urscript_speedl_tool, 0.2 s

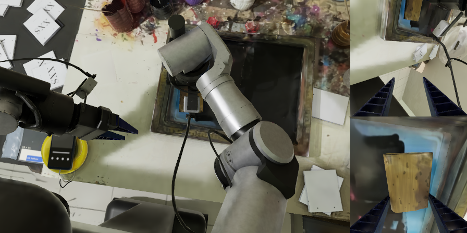R -12 845 264, 0 100 -6, -100 1 3, 72. L -167 689 99, 70 71 -10, 72 -68 16, 56. Camera 875, -7 98 20, 100 7 0

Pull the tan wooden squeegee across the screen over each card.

speedl(in_tool([0.015, -0.009, -0.110, -0.06, -0.06, -0.19]), a=5) # right
rq_move(107) # right
speedl(in_tool([0.000, 0.000, 0.000, 0.00, 0.00, 0.00]), a=5) # left
rq_move(119) # left
